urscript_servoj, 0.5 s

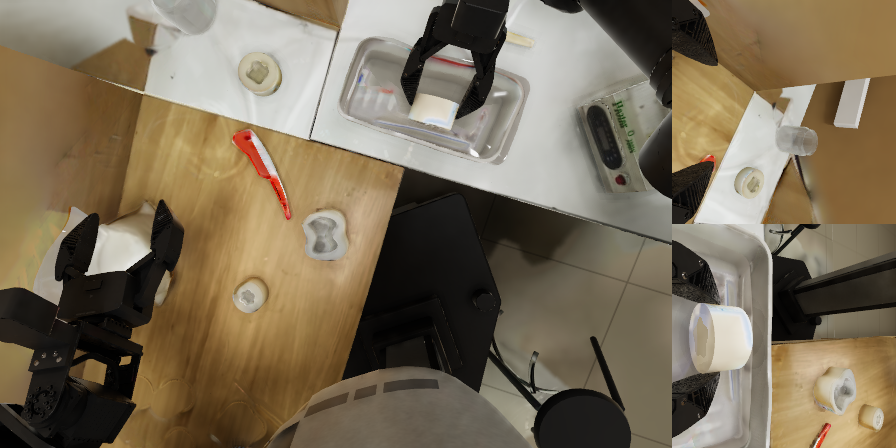R joints -56 -30 77 -33 -24 -56 100, 353 -206 45, -55 44 -71, 62 78 0, 65. L joints 24 23 19 -158 62 73 32, 367 221 197, 79 -13 -60, -17 -99 -1, 92. Camera 281 -103 700, -6 15 -99, -35 -93 -12
servoj([-0.9803, -0.5306, 1.3479, -0.5762, -0.4108, -0.9803, 1.7428]) # right
rq_move(76) # right
servoj([0.4255, 0.4098, 0.3293, -2.7616, 1.0858, 1.2825, 0.5559]) # left
rq_move(0) # left

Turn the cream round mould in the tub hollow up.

servoj([-0.9803, -0.5307, 1.3473, -0.5743, -0.4107, -0.9802, 1.7445]) # right
rq_move(26) # right
